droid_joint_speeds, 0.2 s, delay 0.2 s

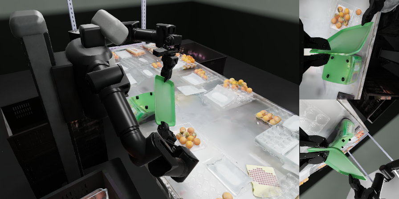R joints -12 -58 49 -75 24 -67 -13, 312 -136 151, 31 95 -3, 62 -18 76, 5. L joints -94 25 -86 -86 7 -12 -102, 430 42 312, -17 7 -98, -24 97 11, 6. Camera -179 -940 919, 39 75 -54, 89 -46 0

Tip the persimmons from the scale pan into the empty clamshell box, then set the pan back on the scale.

[-0.01, 0.01, 0.00, 0.02, 0.01, 0.01, 0.01, 1.00, -0.01, -0.01, 0.00, 0.01, 0.01, 0.00, 0.00, 1.00]
